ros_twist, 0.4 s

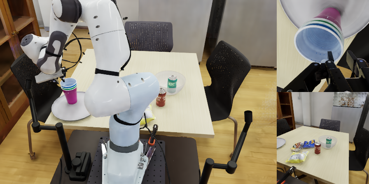R 468 433 157, 41 -14 -90, -28 92 -26, 30. Camera -620 -103 919, 80 7 -60, 9 -100 0

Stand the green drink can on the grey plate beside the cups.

twist: {linear: {x: 0.006, y: -0.058, z: 0.154}, angular: {x: 0.03, y: 0.02, z: -0.07}}
gripper: {position: 0.070}
